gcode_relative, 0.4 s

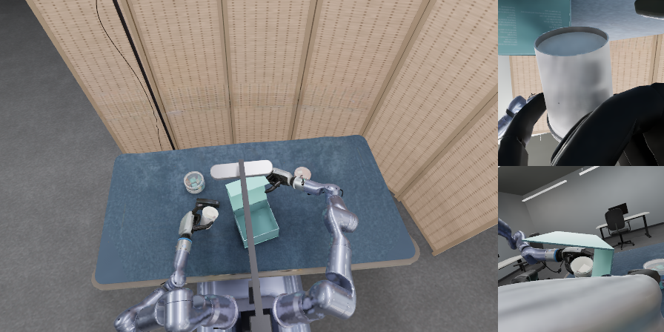R 519 -50 218, -30 95 10, 90 32 -30, 103, tips -17 67 142, -21 155 144, -31 82 98, -43 82 79, -60 84 69. L 408 204 132, 47 -86 -21, 88 48 -1, 63, tips 1 78 136, 12 128 156, 20 80 98, 33 81 79, 48 86 68. Camera -102 9 1342, 54 0 -84, -4 -100 -2

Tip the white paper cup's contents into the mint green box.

T2 G91 G1 X-2.5 Y-67.2 Z36.2 A9.9 B0.5 C-4.2 S59.7
